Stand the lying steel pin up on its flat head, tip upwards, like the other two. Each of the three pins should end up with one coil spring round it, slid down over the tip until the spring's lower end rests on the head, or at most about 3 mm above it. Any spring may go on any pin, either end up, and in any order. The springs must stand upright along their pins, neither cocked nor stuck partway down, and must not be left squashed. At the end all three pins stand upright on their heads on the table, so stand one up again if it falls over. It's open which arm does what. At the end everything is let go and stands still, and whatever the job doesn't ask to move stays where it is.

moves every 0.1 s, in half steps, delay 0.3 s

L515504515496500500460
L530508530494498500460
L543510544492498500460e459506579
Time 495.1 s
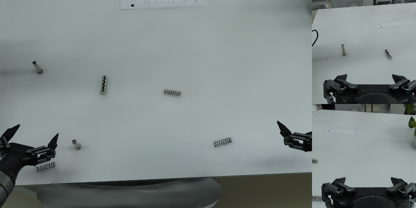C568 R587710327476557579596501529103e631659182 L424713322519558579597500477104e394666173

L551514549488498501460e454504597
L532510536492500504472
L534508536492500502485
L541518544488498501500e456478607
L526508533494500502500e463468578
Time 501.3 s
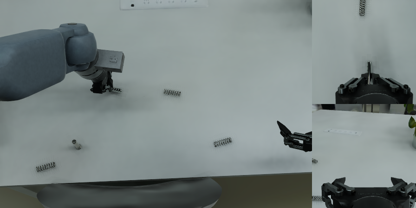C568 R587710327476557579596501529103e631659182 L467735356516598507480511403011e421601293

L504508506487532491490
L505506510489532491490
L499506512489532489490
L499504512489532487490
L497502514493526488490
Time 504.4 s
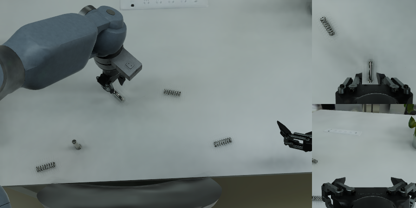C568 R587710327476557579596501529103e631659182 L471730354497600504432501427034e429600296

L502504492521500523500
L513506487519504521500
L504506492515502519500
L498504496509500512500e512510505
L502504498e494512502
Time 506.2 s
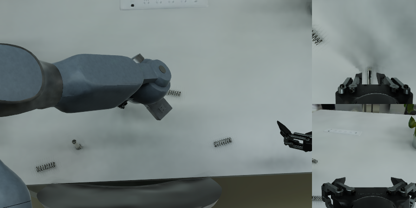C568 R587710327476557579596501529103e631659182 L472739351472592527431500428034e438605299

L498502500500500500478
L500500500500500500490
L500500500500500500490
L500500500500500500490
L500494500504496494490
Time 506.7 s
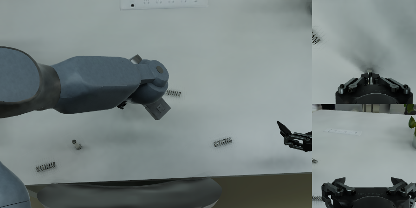C568 R587710327476557579596501529103e631659182 L472741352472592527431500428011e435607299

L502490500507492488490
L500482498511486477490
L504478498514484471490
L500478498514482469490
L506480494512482467490
L504482496510482467490
L502484494510482467490
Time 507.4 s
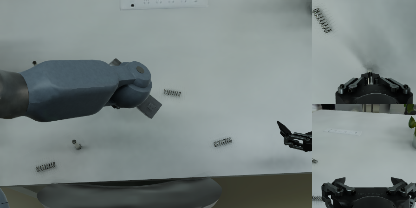C568 R587710327476557579596501529103e631659182 L471737353485593534441519421011e422608294

L502484496508482465490
L502486496506482466490
L502484500506482466490
L502486498506484464490
L500486498504484464490
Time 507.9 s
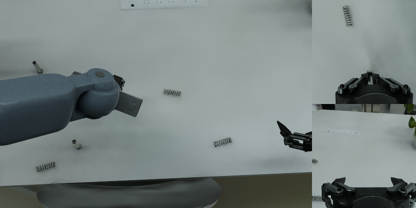C568 R587710327476557579596501529103e631659182 L472732354507590542465542416011e402614283

L498488498502484464490e457520452
L500488504502484464490e463518454
L496490502500484464490
L494492504498486464490
L490492509498486464490
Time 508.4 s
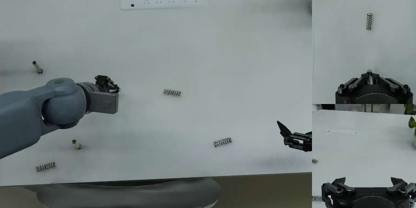C568 R587710327476557579596501529103e631659182 L472728354529583548494552415011e388621269

L488496509498486464490
L488498507496486464490
L488502509494486462490
L490502509494488462490
L488506507492488464490
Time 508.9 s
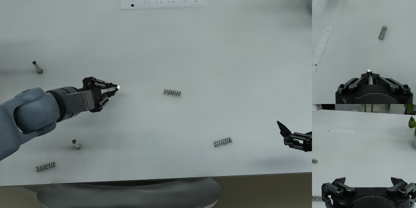C568 R587710327476557579596501529103e631659182 L471726355551569552525546415011e381628258

L490506507490490465490e497536484
L492506506490492465490e499538488
L490506505490492465490
L492506504488494465490
L494504504488494465490
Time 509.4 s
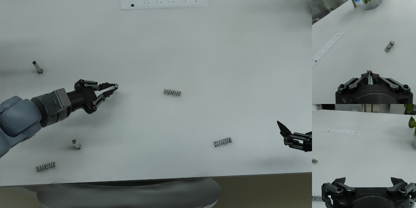C568 R587710327476557579596501529103e631659182 L471726356568552552545526415011e380635255

L492504506490496471490
L494506504490498475490
L496502506495498486490
L494502504
L500496502
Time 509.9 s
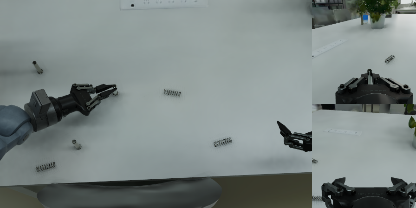C568 R587710327476557579596501529103e631659182 L471727356579535550553502415011e381641255

L500496502
L500496502
L500496502
hold
L500500502
L502504502
L502508502
L500510500
L498508500500500498524
L500506500500500500524
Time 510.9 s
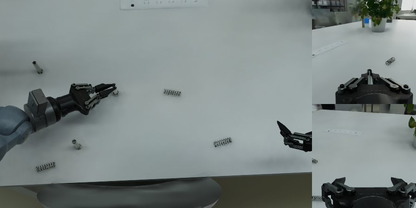C568 R587710327476557579596501529103e631659182 L470727356580534550553501415011e382643256

L500504500500500500519
L502504498500500500506
hold
L502504498
hold
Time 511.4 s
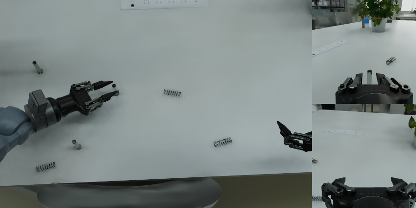C568 R587710327476557579596501529103e631659182 L470728357580533550553501415033e382644256

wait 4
L496480496
L494460492498502502500
L512444495498510508500
L536438496499518512500
L558456503499520514500
L564482506499518514500
L568502504499520512500e526510540
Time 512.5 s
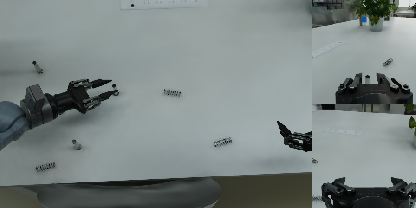C568 R587710327476557579596501529103e631659182 L471722355580538546549501413034e381640255

L558512507499520514500e531516542
L549518511499518514500
L545518511497518512500
L537520512497518512500
L531524512499518514500
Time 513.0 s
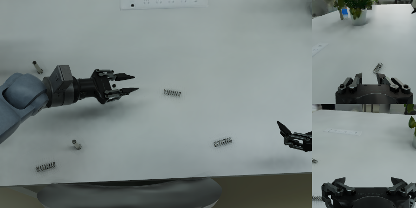C568 R587710327476557579596501529103e631659182 L489721355582550529530506405034e387639266

L527524510499518514500
L525520511499518512500
L509512510498510506500
L505512510498510506500
L506516508499514510500
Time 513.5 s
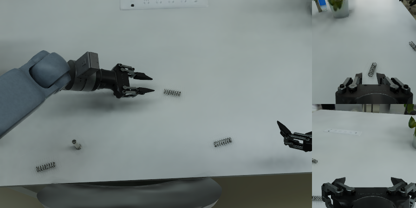C568 R587710327476557579596501529103e631659182 L498726356580559514513506401034e396640277

L512508507498512508500
L504506508498510506500
L502510506498512506500e529508518
L506508508500514506500
L504508508498516508500
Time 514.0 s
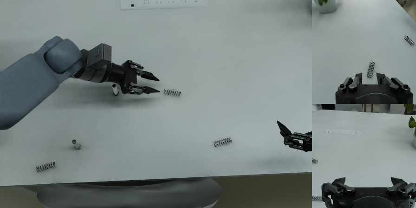C568 R587710327476557579596501529103e631659182 L502729357577564504501504400034e405640284

L502512506497518510500
L500508508498516508500
L494506508498514506500
L490504509498506504500
L495500510
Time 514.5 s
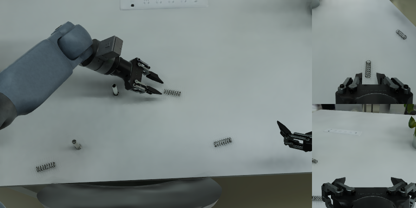C568 R587710327476557579596501529103e631659182 L504732356572569490485502401034e414641290

L494500504
L496498502
L496498502
L496498502
hold
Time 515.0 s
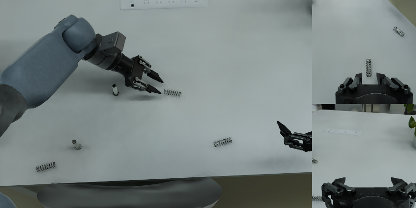C568 R587710327476557579596501529103e631659182 L503733357570570487481501402034e419642292

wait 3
L514510497
L528522494
L533530490
L525532490
L514524495
L510518495
L506510498502502500466
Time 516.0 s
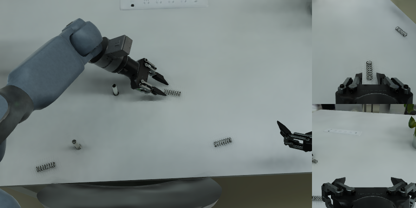C568 R587710327476557579596501529103e631659182 L508736356570570487481501402034e421643293

L504504498502502500466
L502502500500500500478
L502502500500500500486
L502502500500500500486
L504502498500500500486
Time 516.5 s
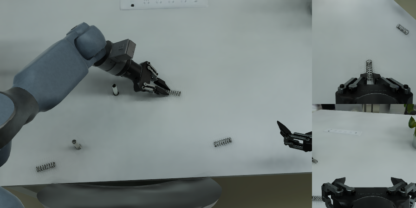C568 R587710327476557579596501529103e631659182 L509739356570570487481501402015e421644293

L498480496506506500490
L494458492514510499490
L477438485524516497490
L466434470530522496490
L455444459532524496490e415466453
L457450454532526496490e419474447
L457458452530524496490
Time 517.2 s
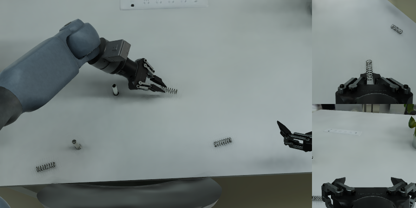C568 R587710327476557579596501529103e631659182 L505731355569572491473514405015e414639290

L457462456532524496490
L476478471518514497490
L474484469518514499490
L462478464528522500490
L448478461530522500490
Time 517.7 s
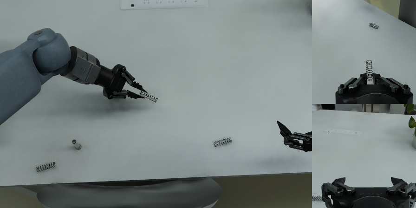C568 R587710327476557579596501529103e631659182 L491722346569572497456539419015e395631277

L456478461530524500490e452502435
L457482458530524500490e456508433
L460482462532522498490
L462486462530524500490
L462488464530524502490
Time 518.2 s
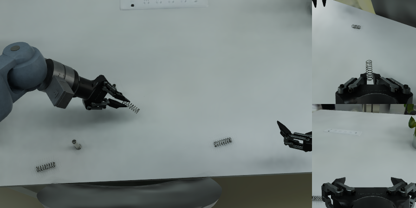C568 R587710327476557579596501529103e631659182 L479718338568573503442556441015e384629264

L464488468530524502490
L464490466530522504490
L468492470530522504490
L470492468530524504490
L466492470530524506490
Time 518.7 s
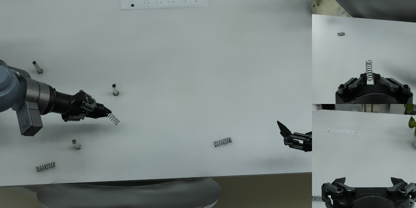C568 R587710327476557579596501529103e631659182 L467716330567573510431567473015e376629248

L468492474530522506490
L474494473528522506490
L477494477528522506490
L479496481530524506490
L479498481530524506490
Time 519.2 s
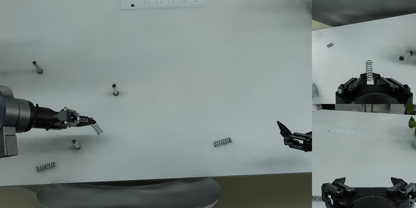C568 R587710327476557579596501529103e631659182 L457715323565574517425565508015e372623236

L481498481529522508490
L481498481529520508490
L485498483529522508490
L485502483529522510490
L495500490516514505490
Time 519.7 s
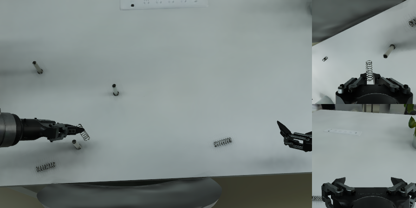C568 R587710327476557579596501529103e631659182 L450715319564573524425552541015e370623225

L497500488514512505490
L492500492523516509490
L495502490516512505490
L498502492518516507490
L494502492525520511490
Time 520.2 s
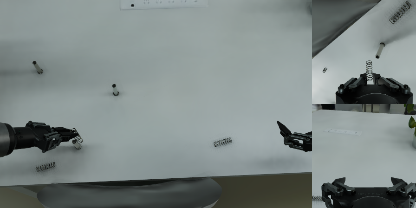C568 R587710327476557579596501529103e631659182 L446715317562572530430535563015e369623218

L493504490527520512490
L498506492529522514490
L504504494525520511490
L504502494519516509490
L502502496510508505490
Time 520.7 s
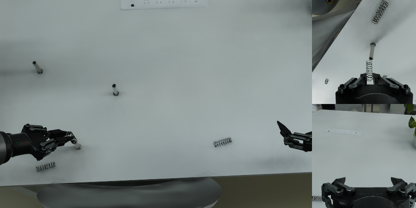C568 R587710327476557579596501529103e631659182 L444716316560571535440512579015e369623213

L504500498
hold
hold
hold
hold
